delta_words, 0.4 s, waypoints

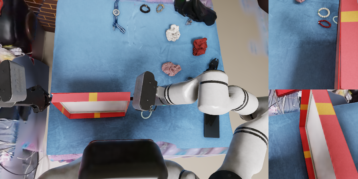R 70 623 97, -44 90 6, 15 0 99, 0. L -215 621 89, 48 87 8, 20 -2 -98, 0. Camera 861, 12 97 21, 99 -12 0

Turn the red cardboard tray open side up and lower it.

R left 10 down 16 away 55 tipnear 1 cw 2 tipleft 2 L right 4 down 18 away 56 tipaway 1 cw 1 tipright 1
